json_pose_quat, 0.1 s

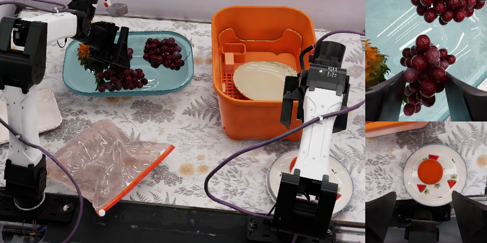R 169 -321 204, 53 -4 -85, -7 -100 0, 87. L 439 170 98, 46 -52 -72, -46 -83 31, 55. Camera -694 -139 1145, 66 8 -74, 12 -99 0
{"right": {"position": [0.169, -0.321, 0.204], "rotation": [0.010, 0.961, -0.032, 0.274], "gripper": 0.087}, "left": {"position": [0.439, 0.170, 0.098], "rotation": [0.227, 0.909, -0.180, 0.298], "gripper": 0.055}}

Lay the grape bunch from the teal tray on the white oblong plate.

{"right": {"gripper": 0.088}, "left": {"position": [0.441, 0.167, 0.104], "rotation": [0.235, 0.904, -0.184, 0.306], "gripper": 0.013}}
